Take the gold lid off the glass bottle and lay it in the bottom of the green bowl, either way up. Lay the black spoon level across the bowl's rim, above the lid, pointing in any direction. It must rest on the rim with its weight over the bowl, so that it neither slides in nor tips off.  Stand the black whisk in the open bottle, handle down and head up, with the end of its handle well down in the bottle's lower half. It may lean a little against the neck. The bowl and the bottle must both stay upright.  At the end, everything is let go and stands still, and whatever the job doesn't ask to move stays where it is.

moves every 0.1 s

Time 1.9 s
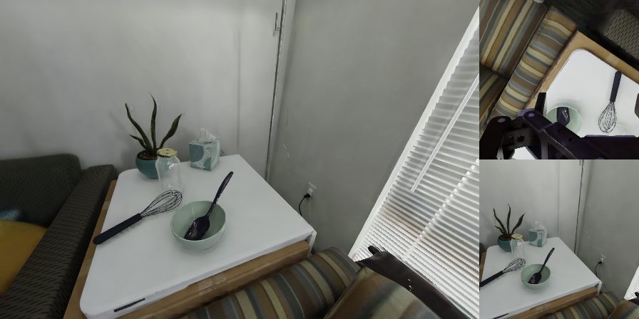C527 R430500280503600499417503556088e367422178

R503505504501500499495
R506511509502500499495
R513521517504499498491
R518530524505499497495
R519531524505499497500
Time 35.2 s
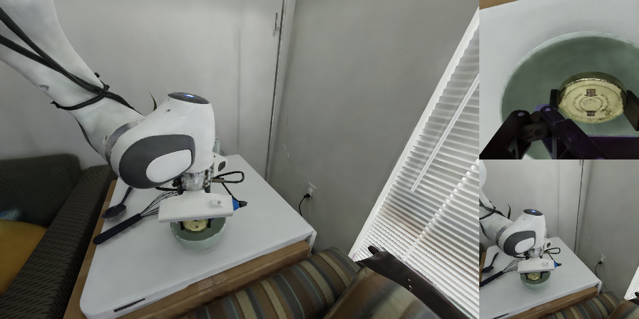C527 R475598337496599511402498480066e430457256

R508519510502499497490
R508519510502499498490
R508519510502499498490
R508518510502499498490
R508516509502498498490
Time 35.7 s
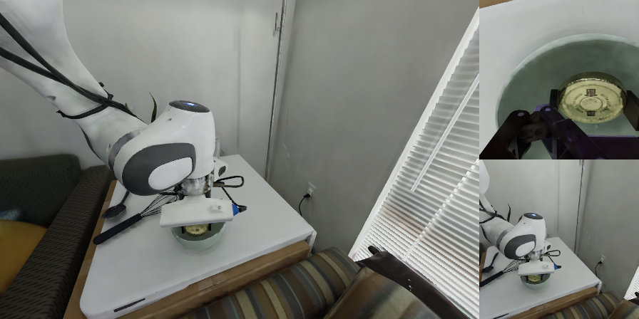C527 R475601337496599512402498480066e431459257

R508513509502498498490
R508511509502499498490
R508509509502499497490
R507509509502499497490
R507509508502499498490
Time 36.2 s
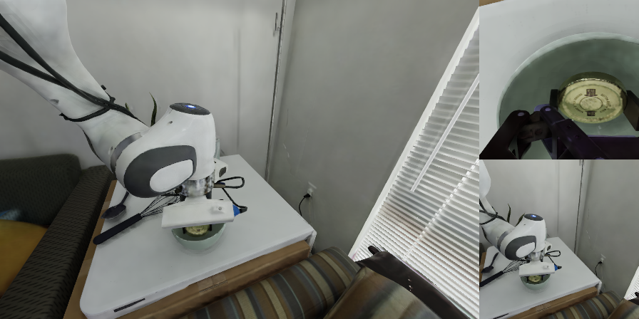C527 R475602338496599512402499480066e431460258

R505509507
R504508505
R503504503
R501501502
hold
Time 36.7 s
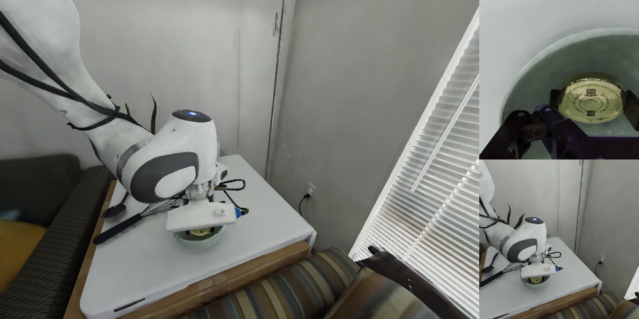C527 R477605339497599513402500479066e432463259

R500497500
R499498499
R498498498
R498498498
R498498498
R498498498
R498498498
R498498498
R498498498
R498498498
R498498498
R498498498
R498498498
R498498498
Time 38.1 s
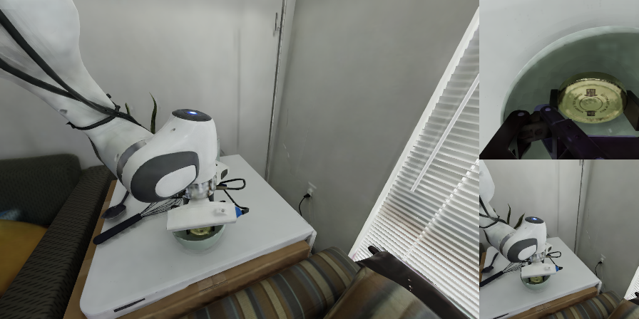C527 R477605339498599514402500479066e432463259

R499499499
hold
hold
hold
hold
R500500500500500500514
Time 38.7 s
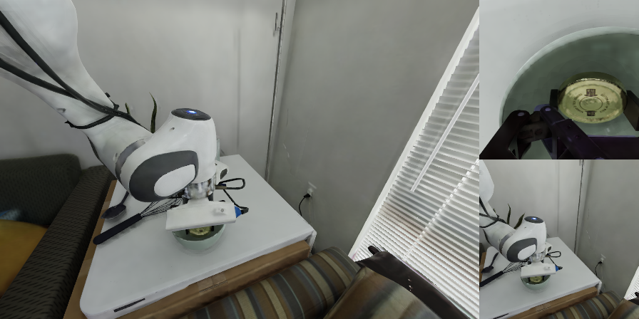C527 R477604339498599513402500479066e432462259

R500500500500500500506
R500500500500500500506
hold
hold
hold
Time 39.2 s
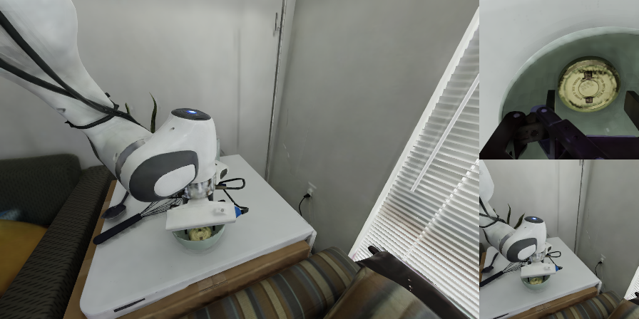C527 R477604339497599513402500479072e432462258

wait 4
R500493500
R500486500
R500469500
R500453499
R492446500
R484445501499501500500
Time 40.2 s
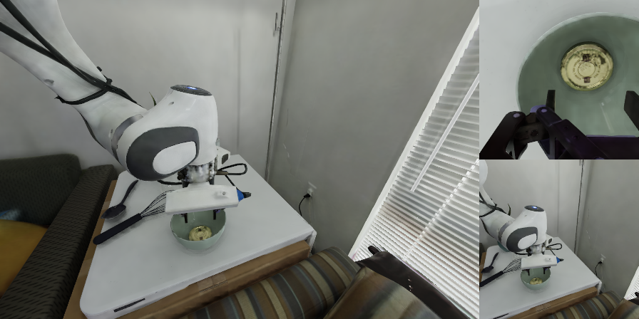C527 R477593341497599514402501478072e429455256

R470460504
R459476507497502500500
R459490508497502499500
R456500510497501499500
R458503511497501498500
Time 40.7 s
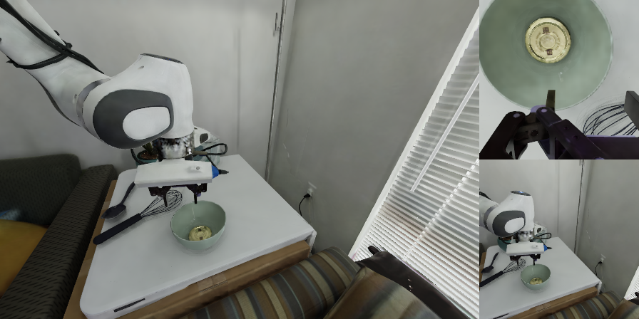C527 R462584344496599511402499478072e422447255

R459504511498502498500
R473502508499502497500
R473501509499502497500
R472501511499502497500
R466501514499502497500
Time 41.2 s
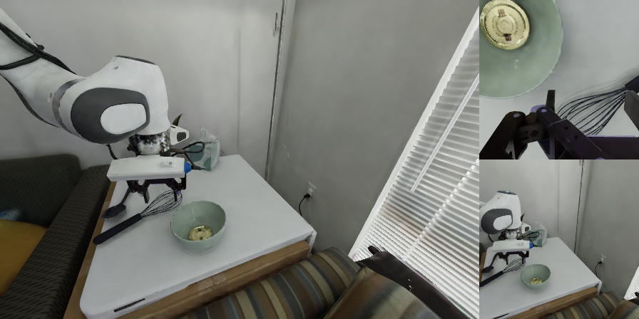C527 R448585347496600508402498479072e416446258

R475501511499502497500
R472501513499502497500
R471501514499502497500
R466502516499502497500
R463502521499502497505
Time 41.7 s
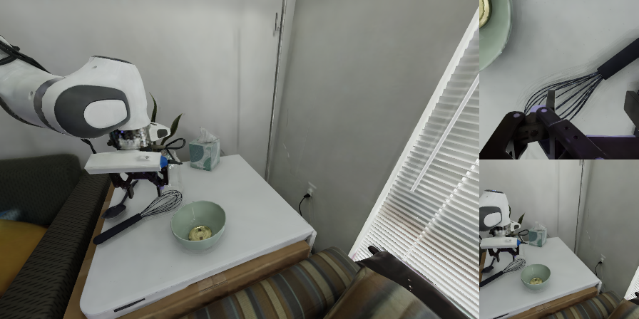C527 R434586352497600506402498480072e410446262

R463503526498502497505
R465503529498502497500
R468504534498502498500
R471507539498502498500
R472510543498501498500
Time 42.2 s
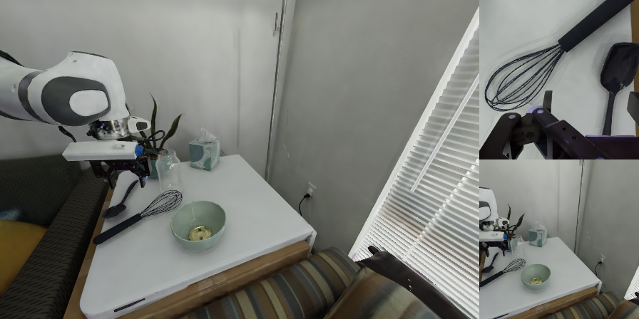C527 R418584360498600504402499480077e403448266

R483512535498501498500
R482514536498501498500
R481514537498502498500
R479513540499502498500
R482512536
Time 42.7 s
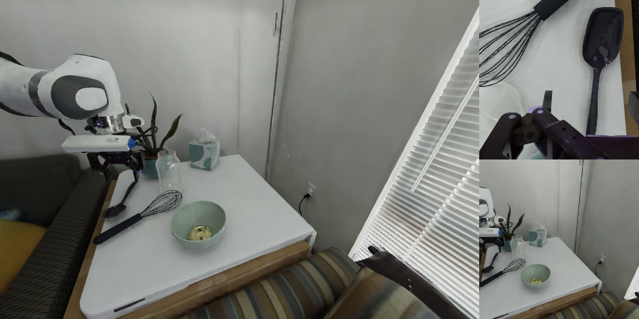C527 R408585369498600501402499481077e399453271

R484514533499501498500
R488516529
R490516527
R492516525
R493515522
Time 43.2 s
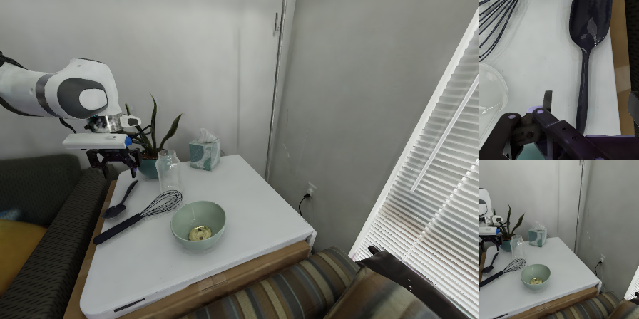C527 R403587375498600500402498481077e396459275

R495514520499501497500
R497512517
R498512516
R498513516
R497515515
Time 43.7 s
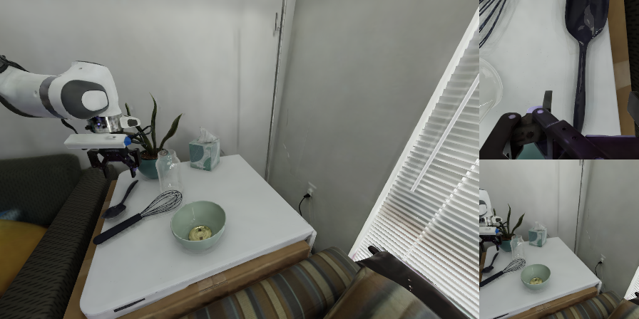C527 R401589378499600499402499481077e395462277

R498515514
R499514513
R500511512
R501509511
R501508510
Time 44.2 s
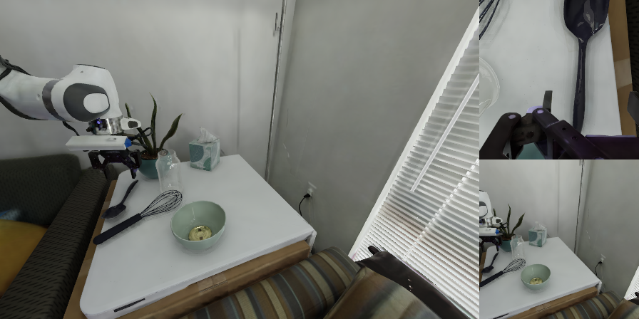C527 R400591379499600499402499482077e395464278

R501508510
R500508509
R499506507
R500503504
R501500502
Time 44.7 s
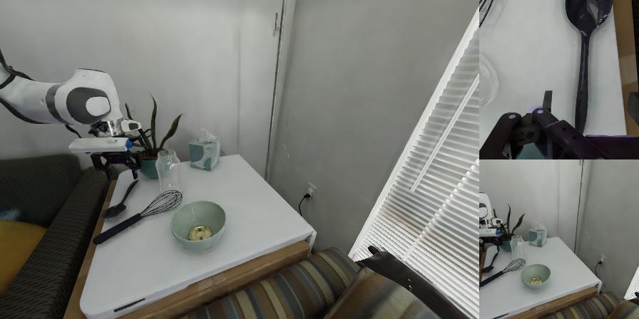C527 R400593381501600499402501482077e393467279

R501498500
R501497499
R500498498
R500499498
R500499497
R500499497
R500499498
R500499498
R500499498
R499499498
R499499498
R499499498
R499499498
R499499498
R499498498
R499498499
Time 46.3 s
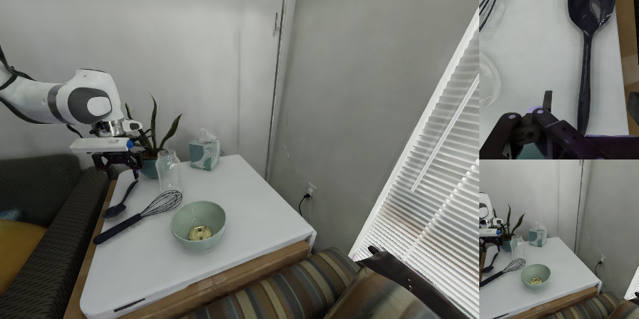C527 R401593381501600499402501482077e394467279

R499498499
R499498500
hold
hold
hold
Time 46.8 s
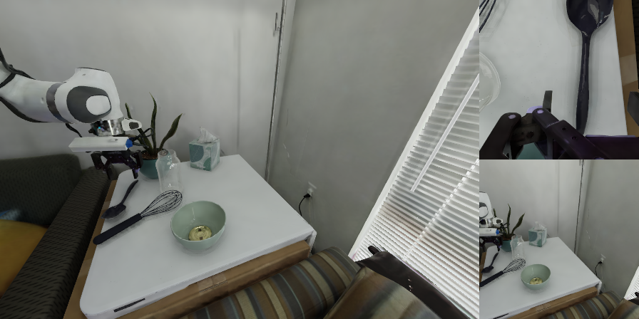C527 R400592381501600499402501482077e394467279

hold
R499509502500500500460
R498516504500499500460
R497525505500499500462
R497531507501498500472
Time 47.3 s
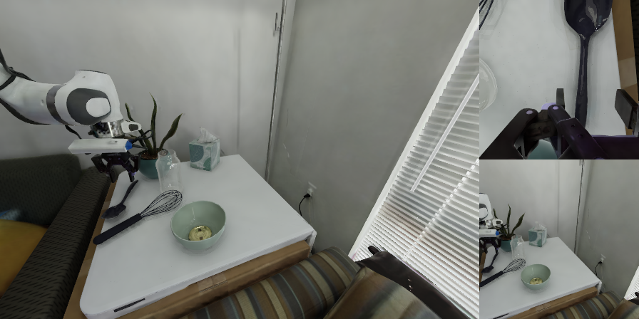C527 R400594380501600498402500482051e394467279

R498533510501498500481
R499531513502498500490
R500527515
R501523515503498499500
R501520515503498499500
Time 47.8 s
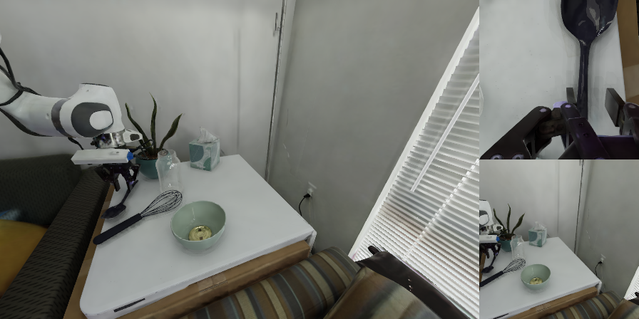C527 R399602379500600498402500482036e394472281

R501519514502498499500
R501518514
R501518514
R501517513
R500514513
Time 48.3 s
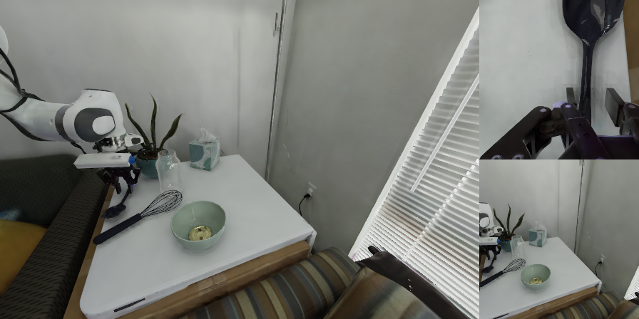C527 R399605380500600498402500482036e394475282

R500511513502498499500
R500509513502498499500
R500509512502498499500
R501509512502498499500
R501509510
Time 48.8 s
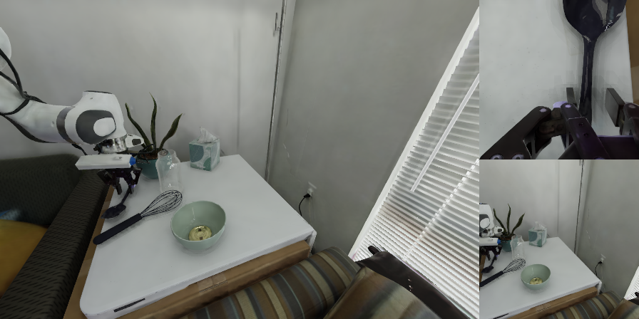C527 R399607381500600498402500481036e394477282

R502506509
R502503506
R503499504
R502497501
R502497500
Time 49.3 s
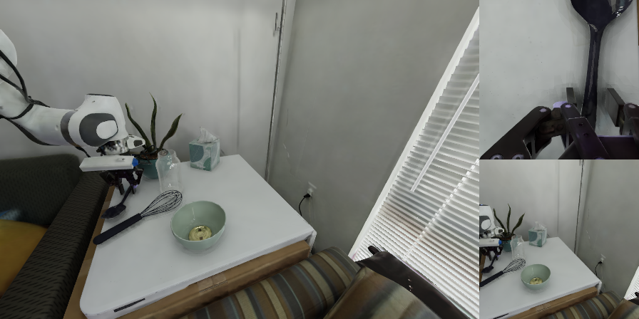C527 R399608383501600500402501480036e394480283

R501498498
R500499497
R499499497
R499499497
R499499497
R500499497
R500499497
R500499497
R499499497
R499498497
R499498498
R499498499
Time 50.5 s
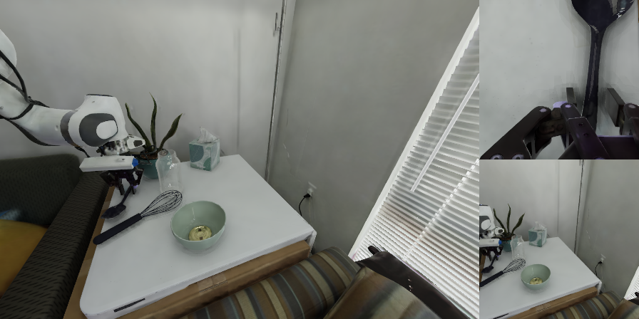C527 R399609383501600499402501480036e393480283

R500497499
R500497499
R500498499
hold
hold
hold
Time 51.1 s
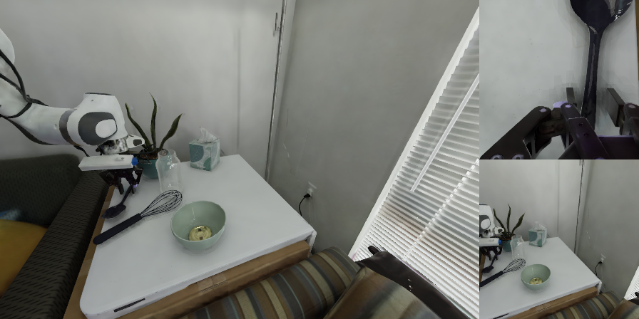C527 R399608383501600499402501480036e393479283

hold
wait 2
R500501501500501500464
R500500501500501500464
R500500501500501500467
R499500501500501501476
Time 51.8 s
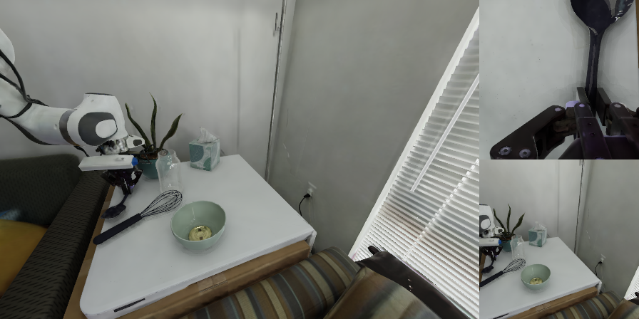C527 R399608383501600499402501480015e393479283

R499500501500501501485
R499500501500500500486
R500500501500500500486
R500500501500500500486
R500500501
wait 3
R500493500
R500486500
R503475491
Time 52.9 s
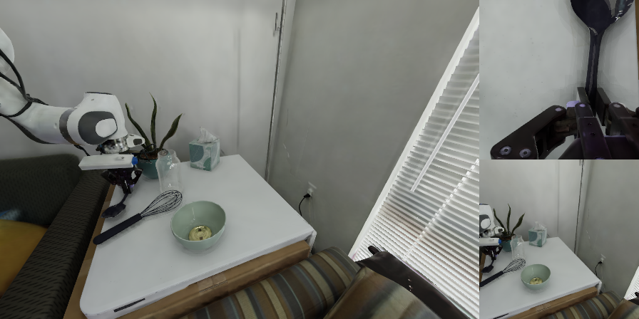C527 R400607383501600500402501480014e394477283

R505466482
R509467466
R512470453
R512476448
R512482444
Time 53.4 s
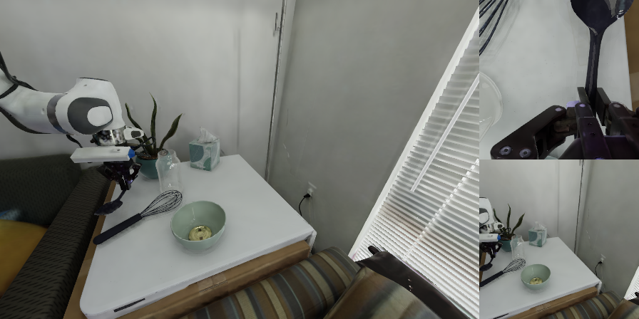C527 R404597375501600499402501482014e395465278

R511485442
R511487441499497500490
R507489453500497500490
R511487455500496500490
R515486456500496500490
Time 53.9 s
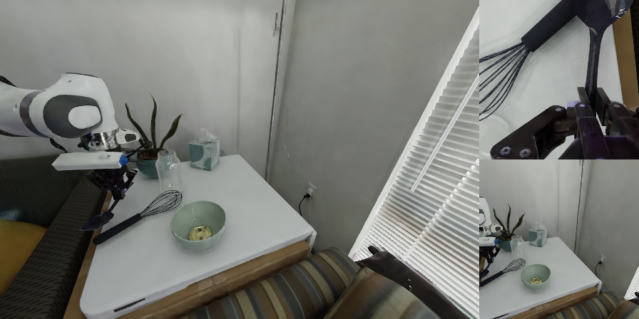C527 R409595359501600497401501483014e398453271

R518486456500496500490
R528484462501496500490
R535483469501496500490
R536484476501496500490
R539485485501497500490
